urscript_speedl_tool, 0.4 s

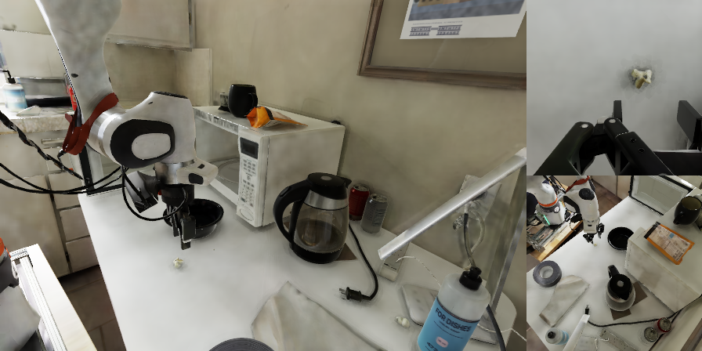R -173 405 528, 1 100 2, -58 -1 82, 56. Camera 483, 3 39 92, 100 -7 0

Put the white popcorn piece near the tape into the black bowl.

speedl(in_tool([0.002, 0.000, -0.001, 0.00, 0.00, 0.00]), a=5)
rq_move(94)
